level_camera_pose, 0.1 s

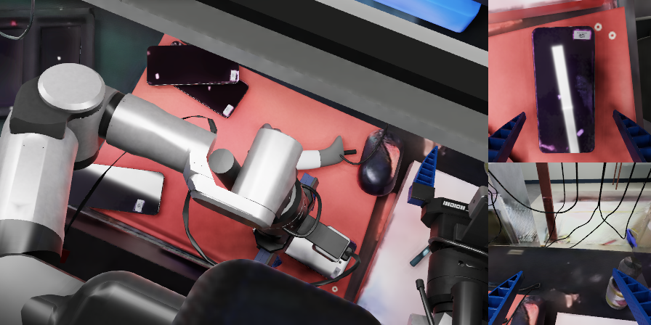R 340 898 206, 25 30 92, 96 2 -27, 102. L 83 1037 121, 22 97 -13, -51 0 -86, 101. Camera 1142, 0 97 23, 100 0 0
R585725302525530592596502473102 L521759280522597487449500414101

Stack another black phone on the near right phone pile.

L516754278522597487448500414102
